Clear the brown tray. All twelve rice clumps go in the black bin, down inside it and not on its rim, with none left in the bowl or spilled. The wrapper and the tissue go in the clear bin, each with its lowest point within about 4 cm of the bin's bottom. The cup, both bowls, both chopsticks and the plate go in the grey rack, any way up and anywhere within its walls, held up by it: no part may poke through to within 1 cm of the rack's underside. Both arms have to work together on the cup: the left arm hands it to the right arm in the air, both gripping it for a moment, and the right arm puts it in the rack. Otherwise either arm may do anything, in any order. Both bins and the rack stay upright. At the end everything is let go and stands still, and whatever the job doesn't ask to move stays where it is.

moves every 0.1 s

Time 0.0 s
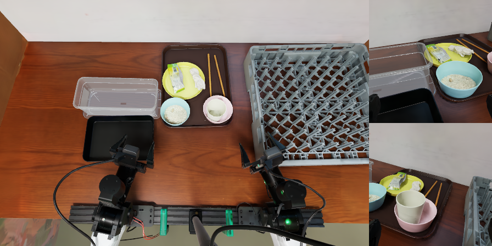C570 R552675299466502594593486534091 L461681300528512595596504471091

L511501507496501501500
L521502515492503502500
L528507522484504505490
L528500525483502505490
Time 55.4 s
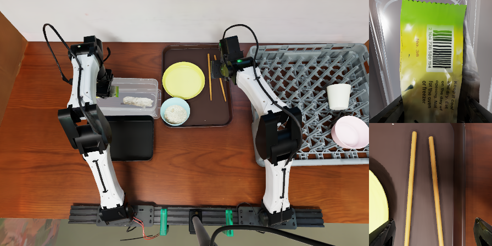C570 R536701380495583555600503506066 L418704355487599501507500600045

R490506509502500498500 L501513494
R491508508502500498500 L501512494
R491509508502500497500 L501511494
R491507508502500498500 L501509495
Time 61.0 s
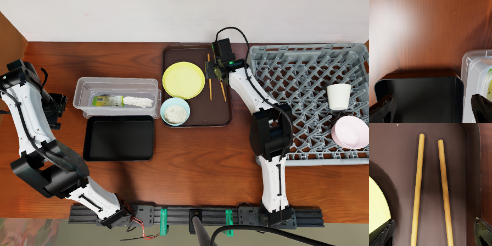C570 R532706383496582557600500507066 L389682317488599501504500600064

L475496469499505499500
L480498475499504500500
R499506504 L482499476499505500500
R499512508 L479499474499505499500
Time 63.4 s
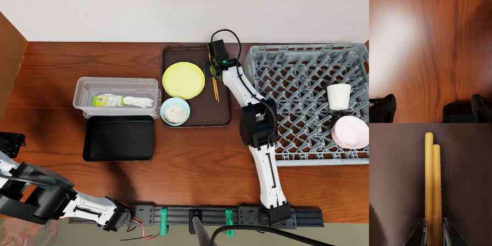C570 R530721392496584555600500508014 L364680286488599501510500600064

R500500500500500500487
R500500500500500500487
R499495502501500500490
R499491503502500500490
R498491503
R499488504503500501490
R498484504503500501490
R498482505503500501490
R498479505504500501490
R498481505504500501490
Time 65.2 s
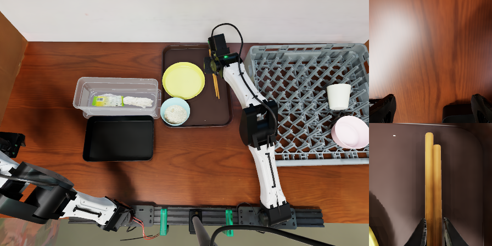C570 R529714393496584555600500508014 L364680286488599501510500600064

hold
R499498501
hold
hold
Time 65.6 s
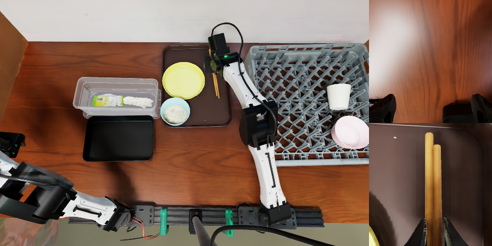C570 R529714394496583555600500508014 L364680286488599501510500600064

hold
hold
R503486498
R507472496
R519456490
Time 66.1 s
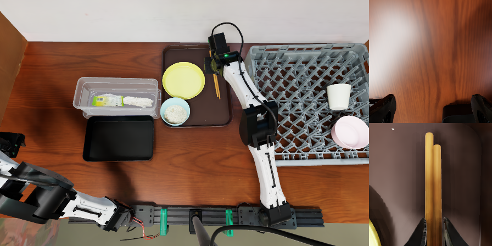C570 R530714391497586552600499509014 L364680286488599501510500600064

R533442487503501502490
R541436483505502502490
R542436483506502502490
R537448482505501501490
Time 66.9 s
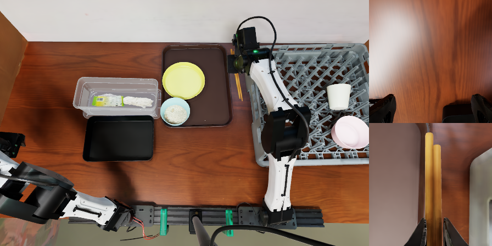C570 R551697381498586550600499505013 L364680286488599501510500600064

R527466486505500502490
R527466485506500501490
R527471481505499501490
R532473476503499501490
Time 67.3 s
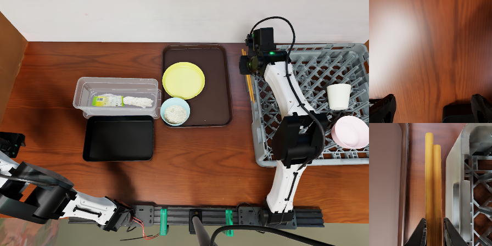C570 R561692376499586552600499504013 L364680286488599501510500600064

R526474483504500501490
R527474482504500501490
R527477478503499501490
R533477475503499501490
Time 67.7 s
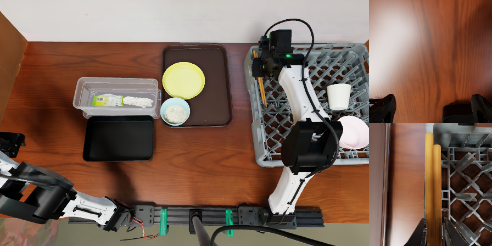C570 R571688371499586552600500502013 L364680286488599501510500600064

R526478481504499501490
R526480480504499501490
R526483477503499501490
R532483475503499501490
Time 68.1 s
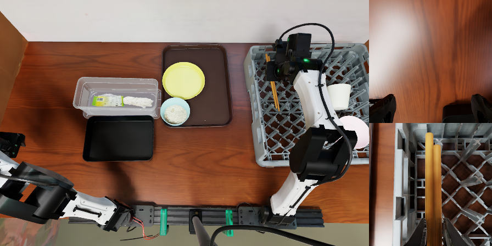C570 R581686366499586552600500501013 L364680286488599501510500600064

R525482481504499501490
R524484480504499501490
R525487477503498501490
R531489474503499501490
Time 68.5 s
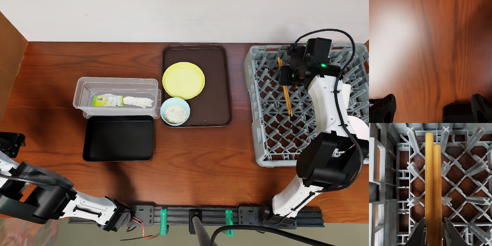C570 R592684360500585552600501500013 L364680286488599501510500600064

R524488479504499500490
R521494480504498500490
R521500480504498500490
R515500483503498500490
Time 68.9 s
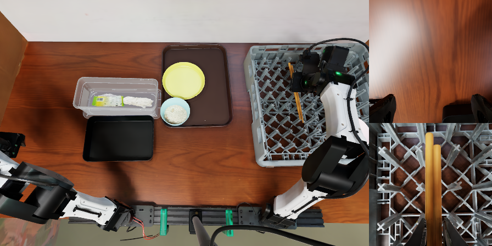C570 R601686355500585552600501499013 L364680286488599501510500600064

R509507486503498500490
R501512492504497500490
R497520492503498501490
R498523492
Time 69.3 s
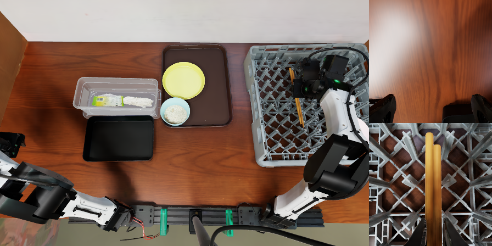C570 R603693354500584554600500500013 L364680286488599501510500600064

R497515492
R497515493
R498516494
R498518493
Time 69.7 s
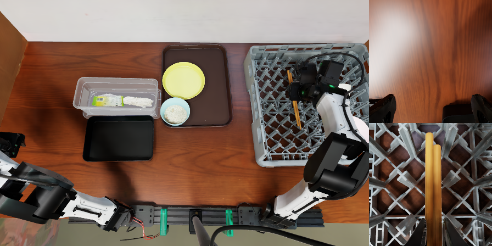C570 R603697354500583556600499500013 L364680286488599501510500600064

R498518492
R498518493
R498518493
R498518493
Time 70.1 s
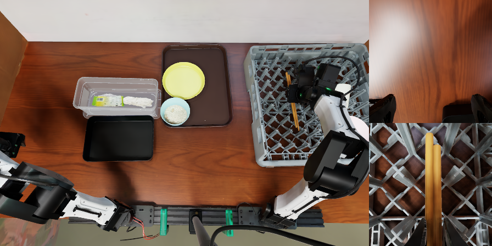C570 R603701354500583556600499500013 L364680286488599501510500600064

R498517493
R498516493
R497515493
R498513492
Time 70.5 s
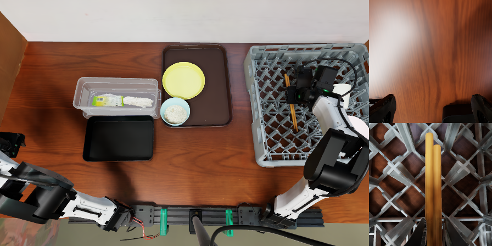C570 R603703354500583556600499500013 L364680286488599501510500600064

R498510493
R498508493
R498507493
R498507493
R498507493
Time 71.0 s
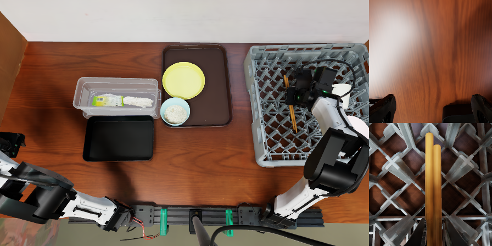C570 R602705353500583555600500500013 L364680286488599501510500600064

R498504495
R499501497
R499501497
R499501497
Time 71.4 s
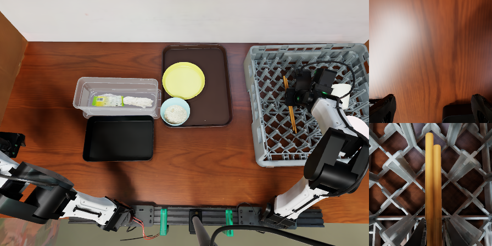C570 R602705353499583556600501501013 L364680286488599501510500600064

R500501497
R500501497
R500501497
R500501497
R500501497
R500501497
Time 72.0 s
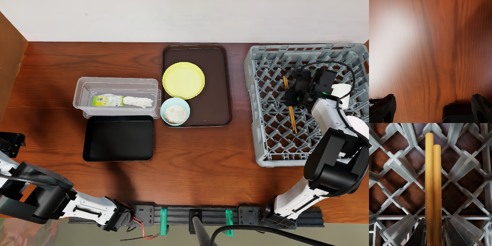C570 R602705353499583556600501501013 L364680286488599501510500600064

R500501498
R500501498
R500501498
R501501499499501500514
R501501499499500500506
hold
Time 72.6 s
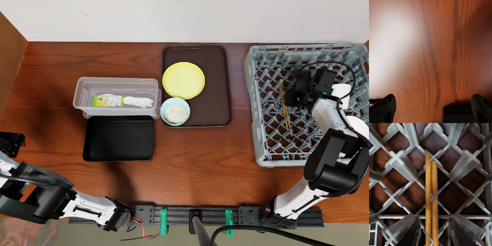C570 R602705352498583556600501502022 L364680286488599501510500600064

hold
hold
hold
hold
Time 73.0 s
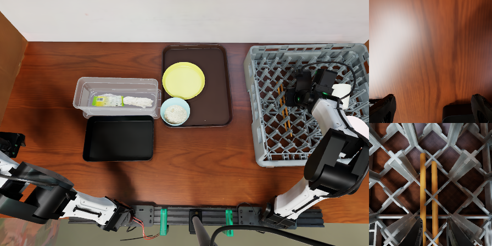C570 R602705352498583556600501501019 L364680286488599501510500600064

hold
hold
R501485501
R501470500
R495456502500502500500
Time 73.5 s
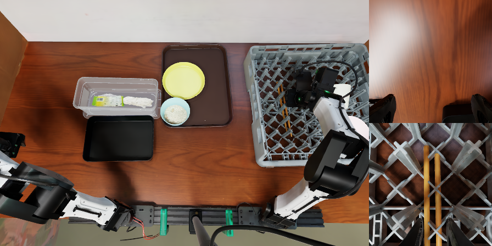C570 R601704349496586551600504501019 L364680286488599501510500600064

R491445509503504500500
R480445517506507501500
R470447522509509502500
R460453520508511504500
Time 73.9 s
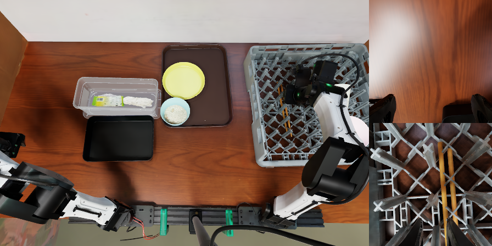C570 R594696347495589546600508494019 L364680286488599501510500600064

R473462518507509503500
R473465518507510503506
R469467517506511504506
R459467517506512505500
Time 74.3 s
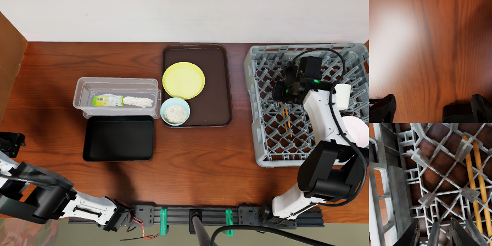C570 R583694347494590543598513485025 L364680286488599501510500600064

R468466518508510504500
R468468518508512504500
R465470516507513505500
R457471516506513506500
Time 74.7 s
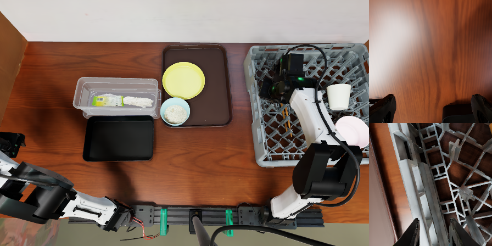C570 R571693348494591541595518475025 L364680286488599501510500600064

R467471517507511505500
R468473518507512505507
R464478516506513506507
R455481516505513507500
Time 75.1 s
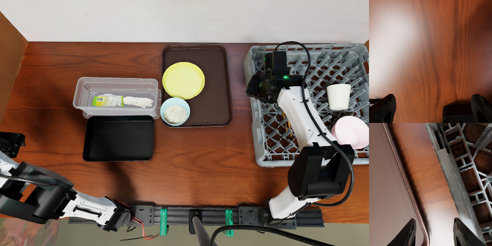C570 R560691348493591541591523465031 L364680286488599501510500600064

R464483515505510506500
R465487516504511506500
R463492516503512506500
R454495516502513507500
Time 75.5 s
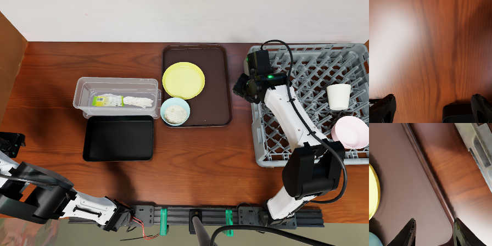C570 R548691349492591541586527456031 L364680286488599501510500600064

R463493515502511506500
R464494515503512507507
R461495515503512507507
R453497515503513508500
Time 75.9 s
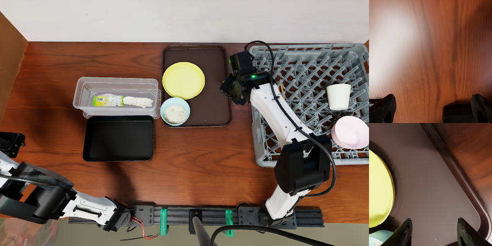C570 R537694348490592538579530446038 L364680286488599501510500600064

R461495516504510507500
R463497516504511507500
R464498517504511507500
R462499517504510507500
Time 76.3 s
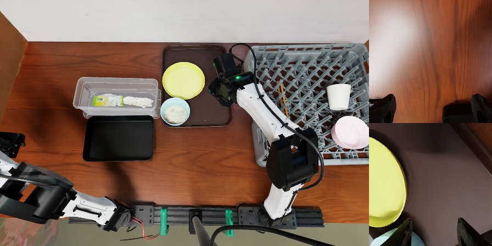C570 R527697348489593536571532438038 L364680286488599501510500600064

R464499516505509507500
R471495517506508505500
R476495517506506504500
R480496517506504503500
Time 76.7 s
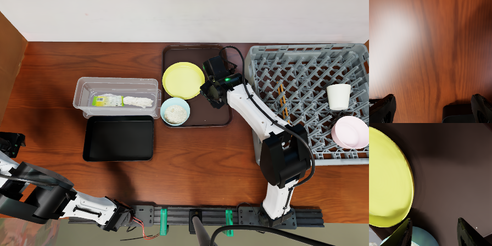C570 R521701348488593535565534432038 L364680286488599501510500600064

R482497517506503503500
R482497516506502503500
R482497515506502502500
R482497514506501502500
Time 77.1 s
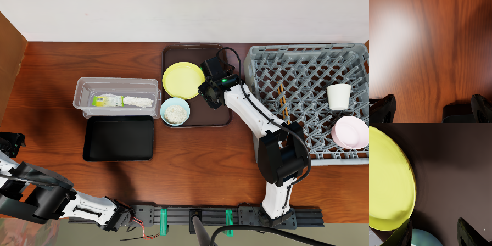C570 R519703349488593535563535430038 L364680286488599501510500600064

R482498514506501502500
R484498514506501502500
R486497512505500501500
R488496511505500501500
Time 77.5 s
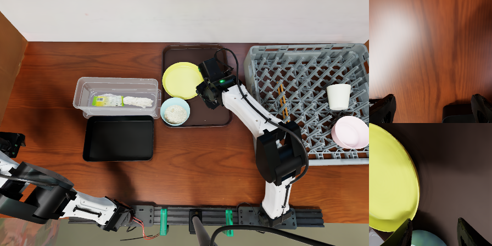C570 R518704350487592536561536430038 L364680286488599501510500600064

R489495511505499500500
R489495511505499500500
R489495511505499500500
R489495511505499500500
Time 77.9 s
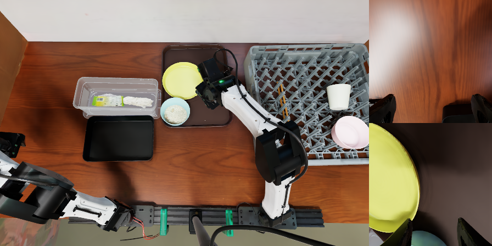C570 R517704350487592537561536430038 L364680286488599501510500600064

R490494510505499501500
R494492509504500501500
R497493506
R499496504
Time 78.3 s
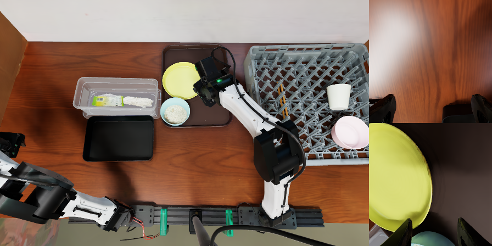C570 R515702353486591540561540432038 L364680286488599501510500600064

hold
hold
hold
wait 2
R499512503
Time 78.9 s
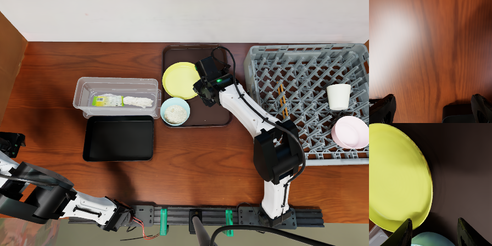C570 R515702353486590540561540432038 L364680286488599501510500600064

R498523507
R497535510
R498541509
R500530505
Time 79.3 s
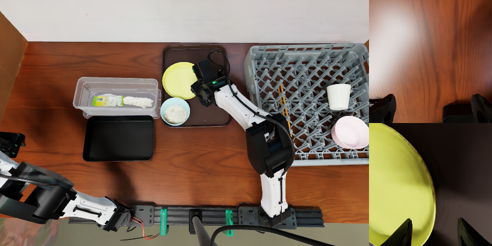C570 R513713357486590541561540432038 L364680286488599501510500600064

R501524505
R499518509
R499516509
R501511505
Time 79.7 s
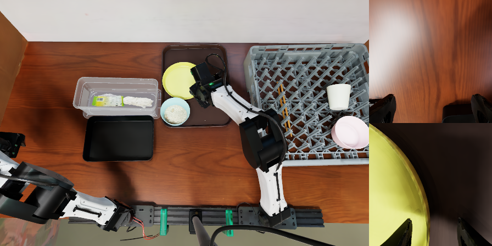C570 R512719358487591540561539431038 L364680286488599501510500600064

R502503503
R501499503
R501500503
R501500504
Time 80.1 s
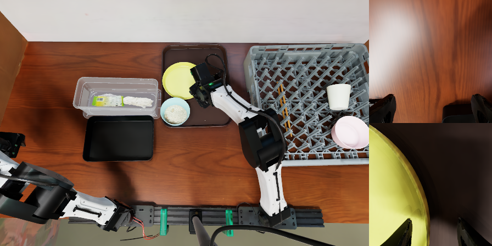C570 R512720359487591540561539431038 L364680286488599501510500600064

R500500504
R499500502500499500462
R500500501500499500462
R501501500500499499487
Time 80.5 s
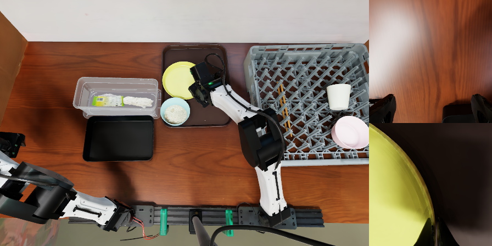C570 R512720360486590540561540432004 L364680286488599501510500600064

hold
hold
hold
R499497503501499500497
R498494505
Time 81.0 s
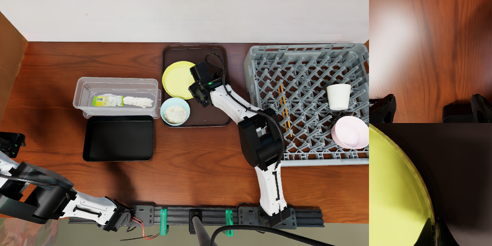C570 R512720360486590540562540432004 L364680286488599501510500600064

R497489506502500501497
R498485504
R499483502500500500497
R500482500
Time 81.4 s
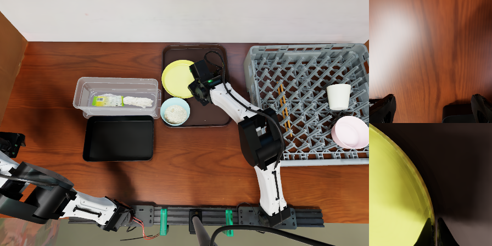C570 R511718361487591540562539432004 L364680286488599501510500600064

R499484502
R500488501
R500489501
R500488501
R500488502
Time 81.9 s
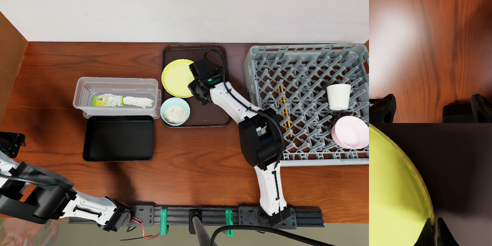C570 R511717361487591539562539432004 L364680286488599501510500600064

R499488502
R499489502
R499490502
R500491501
R500491501
R500491501
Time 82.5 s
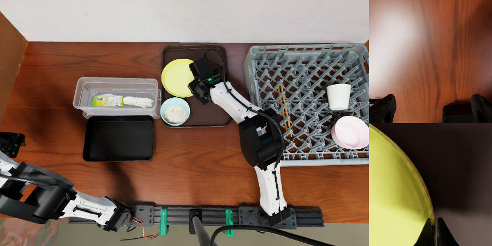C570 R511716361487591540562539432004 L364680286488599501510500600064

R500492501
R500494501
R500498500
hold
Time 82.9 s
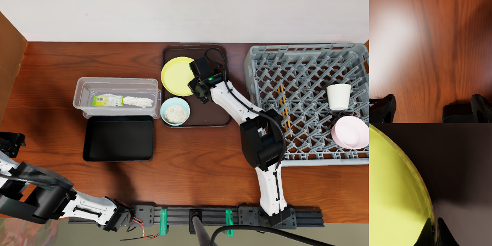C570 R511714361486590541562540432004 L364680286488599501510500600064

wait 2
R504486499499501499497
R508471498499502499497
R524455499501507501497
R538446501504511502497
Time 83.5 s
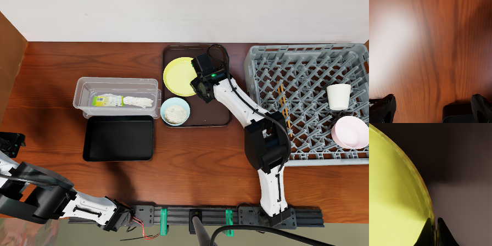C570 R515706359488592538561537430004 L364680286488599501510500600064

R546454500504513502497
R546471496502513501497
R543491489497511499497
R531507487494508498497
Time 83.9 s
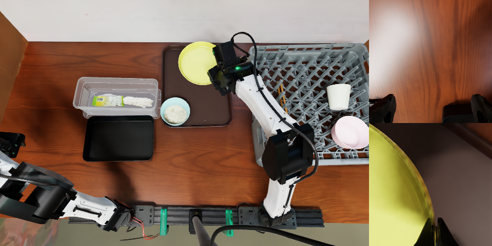C570 R529690359491589545552543426004 L364680286488599501510500600064

R532508488495509499497
R536504487496509499497
R543499486497511499497
R534499490498509500497
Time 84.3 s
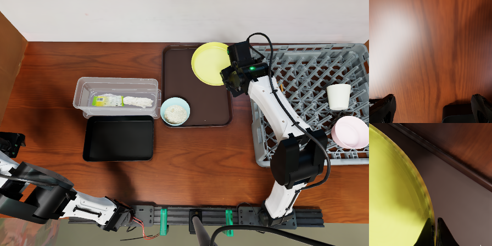C570 R541688356495589545546542422004 L364680286488599501510500600064

R533501489497509500497
R536505487496509500497
R542506486496510500497
R533506488496508500497
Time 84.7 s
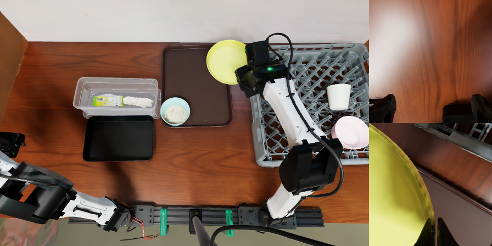C570 R553684354500589545538542418004 L364680286488599501510500600064

R532506488496507500497
R533507487496507500497
R540508486496508500497
R531508488496506500497
